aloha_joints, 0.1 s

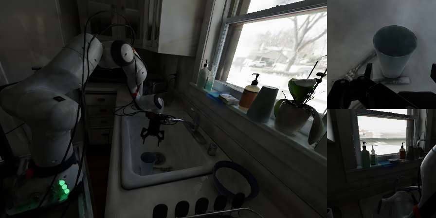R joints 35 49 -16 -101 -16 97 -22, 431 41 -41, -53 -66 -53, -78 62 0, 87. Camera 85 -500 506, 55 72 -42, 82 -56 11
[0.609, 0.855, -0.275, -1.761, -0.277, 1.694, -0.383, 0.99]

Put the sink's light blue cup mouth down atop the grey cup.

[0.607, 0.869, -0.274, -1.764, -0.277, 1.711, -0.380, 1.00]
